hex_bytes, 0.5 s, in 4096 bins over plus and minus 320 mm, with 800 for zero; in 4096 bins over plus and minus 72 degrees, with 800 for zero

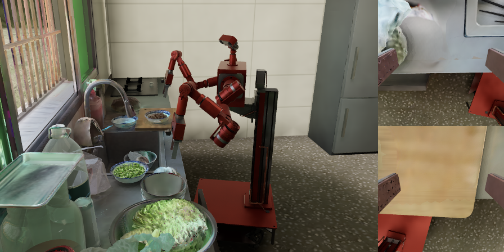R -182 626 2414, -26 96 -3, -12 0 99, 94. L -74 647 1422, -18 98 -2, -10 0 100, 94. Base. Head 31 46. Camera 784, 0 34 94, 100 0 0

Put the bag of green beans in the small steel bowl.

8008008008008008000026F756188D826A0178B000800800805800800
